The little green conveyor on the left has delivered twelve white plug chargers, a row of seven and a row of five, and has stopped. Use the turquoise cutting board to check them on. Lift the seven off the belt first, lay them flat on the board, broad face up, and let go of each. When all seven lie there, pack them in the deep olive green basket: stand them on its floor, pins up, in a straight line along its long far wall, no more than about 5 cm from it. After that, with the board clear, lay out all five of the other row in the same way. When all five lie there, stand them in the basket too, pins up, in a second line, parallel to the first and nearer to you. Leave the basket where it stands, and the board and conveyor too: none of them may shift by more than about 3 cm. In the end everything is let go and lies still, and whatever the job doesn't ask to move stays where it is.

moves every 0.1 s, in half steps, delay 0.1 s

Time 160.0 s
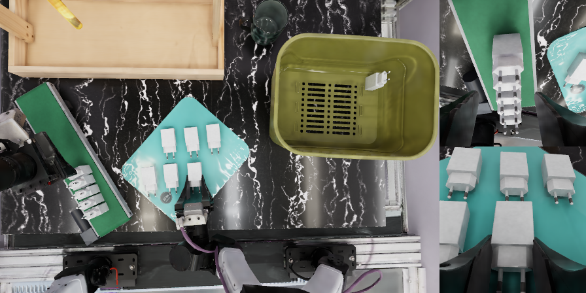C588 R489677234491514599599487511036 L415653235504600509592493539056

R536354531495492470490
R555370547491492459490
R569376561489492451490
R574380568484490448490
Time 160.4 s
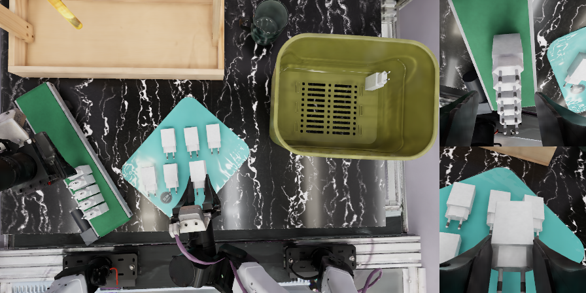C588 R496658239489520598594471516036 L415653235504600509592493539056

R573374570483486451490
R579376571481484453490
R587382571479482453490
R583402562481482459490
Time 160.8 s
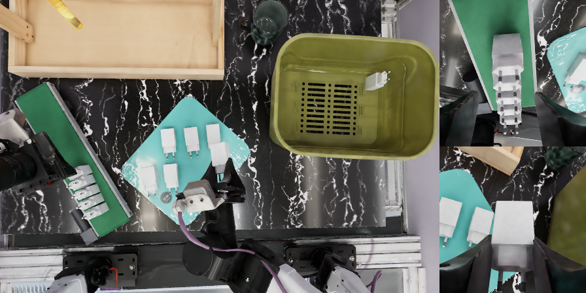C588 R508642250492533594583450525036 L415653235504600509592493539056

R575416553482482465490
R565426545483482471490
R542438534490484482490
R545434537493486487490
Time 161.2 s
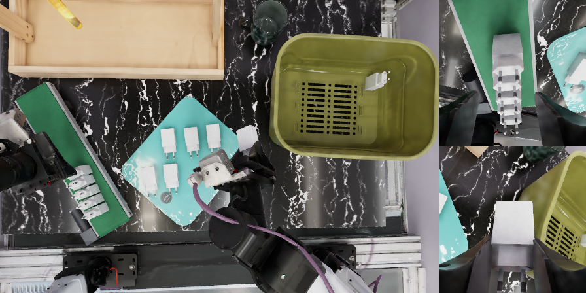C588 R520637257494547588569438538036 L415653235504600509592493539056

R552430540494488491490
R564422549494488489490
R549420545499492496490
R548428543499488496490
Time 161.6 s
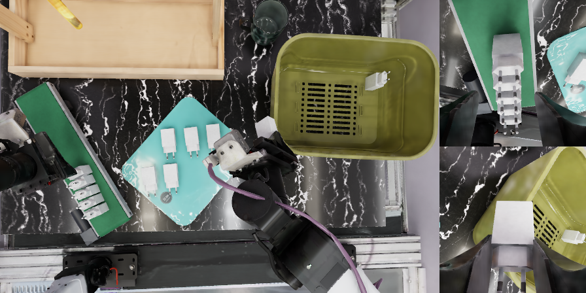C588 R530634262497557582560436547036 L415653235504600509592493539056

R552440542497486495490
R567444553494488491490
R554444550499492496490
R548454549499488494490
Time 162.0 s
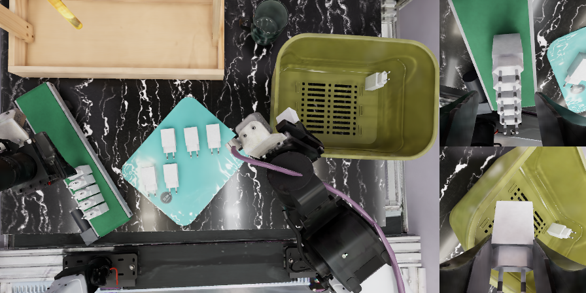C588 R541631266498565576554437556036 L415653235504600509592493539056

R548474551494486493490
R562484558490486490490
R553480556494490493490
R549482555494488493490
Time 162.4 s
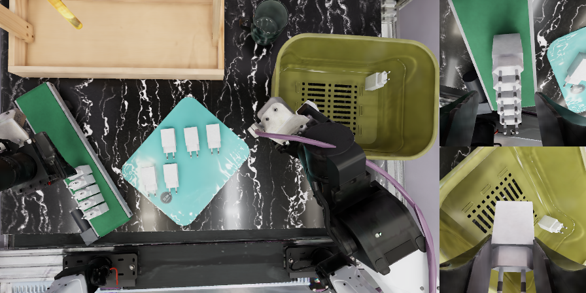C588 R552633271500574567547441565036 L415653235504600509592493539056

R549486555494484493490
R563492562492484493490
R556488557497488495490
R553492554497486495490
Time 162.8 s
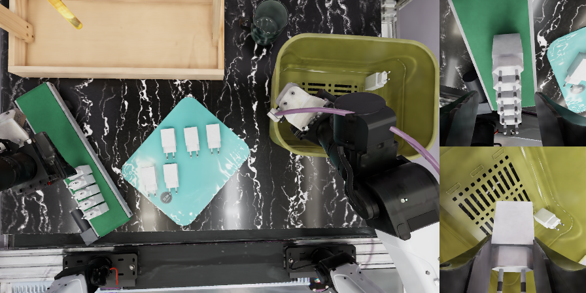C588 R561637275501582558541447574036 L415653235504600509592493539056

R549496555495482495490
R563502562492482493490
R558498557497486495490
R557504553496484493490
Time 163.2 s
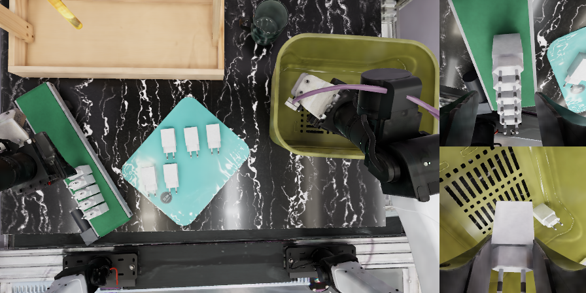C588 R570642279501588547535455582036 L415653235504600509592493539056

R554508551494482493490
R564514560492480492490
R559508555496486493490
R558516551494484493490
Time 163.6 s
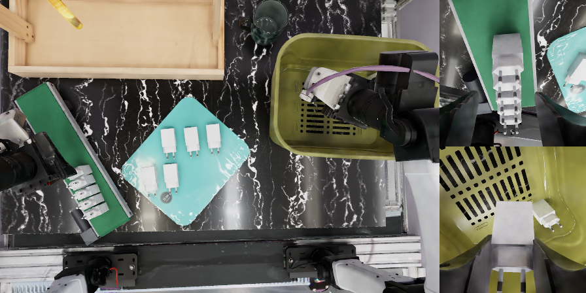C588 R579648282502593537527464589036 L415653235504600509592493539056

R555518547494482493490
R565524555492480492490
R560520548496484493490
R559528546494484491490
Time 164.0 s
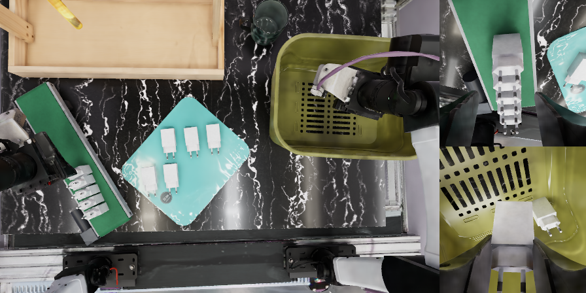C588 R587655285503596527519473594036 L415653235504600509592493539056

R557530545494482489490
R563536554493480487490
R557530547495484489490
R561536544495486487490
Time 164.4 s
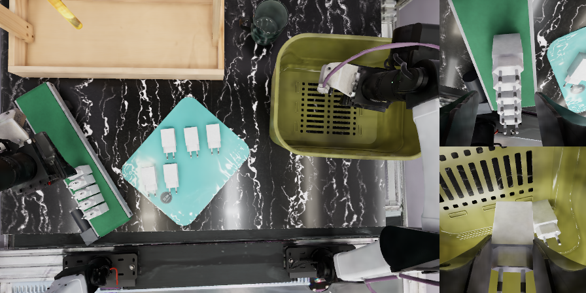C588 R594663288503598517510482598036 L415653235504600509592493539056

R557532543497486484490
R555532547499488484490
R550526542500490484490
R540522540503494487490
